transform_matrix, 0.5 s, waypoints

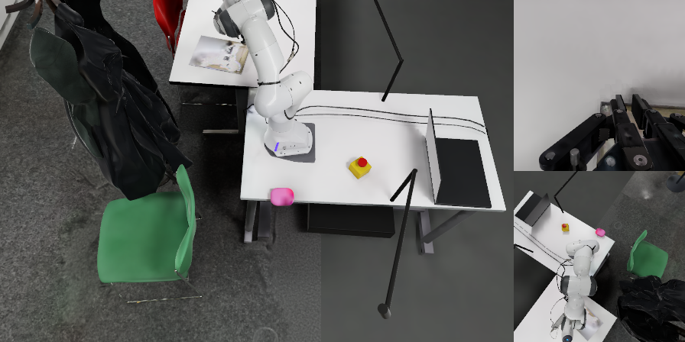R 178 -597 30, -27 0 -96, 12 99 -3, 15. Camera 47 970 1611, 3 -45 -89, -100 -6 0
matrix: -0.956 0.123 -0.267 0.178 0.127 0.992 0.005 -0.597 0.266 -0.029 -0.964 0.030; gripper: 0.015

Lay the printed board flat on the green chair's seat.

matrix: -0.835 -0.489 -0.252 0.240 -0.461 0.872 -0.166 -0.628 0.301 -0.022 -0.953 0.054; gripper: 0.014
